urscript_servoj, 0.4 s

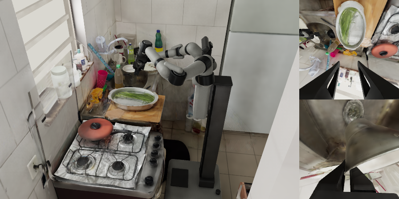R joints -37 54 -33 -70 -46 9 -59, 537 -522 61, 25 -42 -87, 96 2 27, 8. L joints -81 51 -45 -112 -6 -37 -81, 419 22 407, 31 -24 -92, 0 97 -25, 47. Camera 124 1577 1203, 12 -82 -56, -99 -14 0
servoj([-0.6456, 0.9390, -0.5783, -1.2279, -0.8095, 0.1511, -1.0380]) # right
rq_move(232) # right
servoj([-1.4118, 0.8917, -0.7789, -1.9495, -0.1020, -0.6384, -1.4144]) # left
rq_move(121) # left

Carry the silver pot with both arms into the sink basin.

servoj([-0.6317, 0.9096, -0.5687, -1.1932, -0.8265, 0.1375, -1.0237]) # right
rq_move(255) # right
rq_move(119) # left
